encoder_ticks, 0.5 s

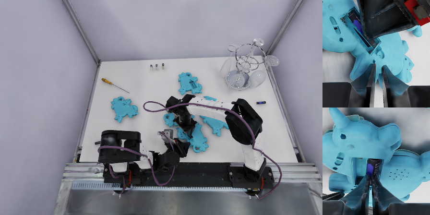R joints 53 117 85 -59 0 14, 193 -22 36, -4 -1 -100, 64 -77 -2, 4. L joints -86 97 15 56 -50 -65, 136 -10 46, 81 -52 -29, -21 -71 67, 8. Camera -152 50 934, 48 8 -87, 4 -100 -6
2653,3383,3020,1372,2046,2205,4,1073,3147,2213,2683,1480,1313,8

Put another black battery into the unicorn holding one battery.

2623,3297,3029,1281,2047,2244,3,1076,3166,2204,2638,1498,1326,9
